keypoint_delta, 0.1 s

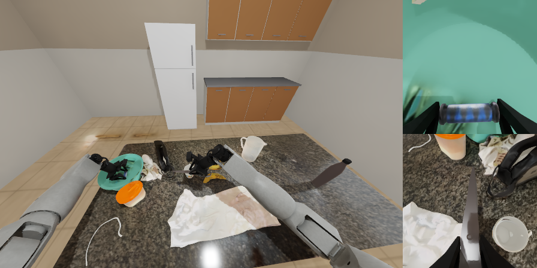R -49 553 344, -71 71 -1, 0 0 100, 22. L -518 720 419, 42 90 12, 28 0 -96, 61. Base. Camera 743, 1 64 77, 100 -1 0

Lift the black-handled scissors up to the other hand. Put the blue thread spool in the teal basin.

R500500500500500507500500493 L504501502501501487495501510 B500500500
